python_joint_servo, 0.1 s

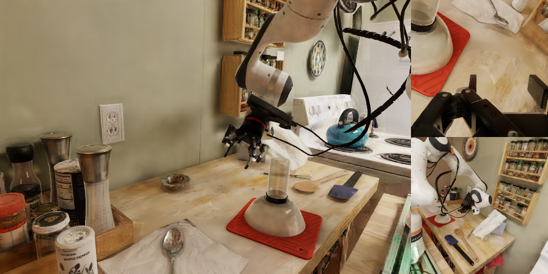R joints -120 -37 116 -129 82 86 -8, 449 190 108, -18 82 -54, 78 46 44, 65. Camera 51 752 336, 66 -71 -23, -73 -69 3
arm.servo_j([-2.098, -0.648, 2.021, -2.259, 1.439, 1.501, -0.133])
arm.gripper.move(0.065)

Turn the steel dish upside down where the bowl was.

arm.servo_j([-2.056, -0.658, 2.021, -2.274, 1.582, 1.635, -0.316])
arm.gripper.move(0.045)
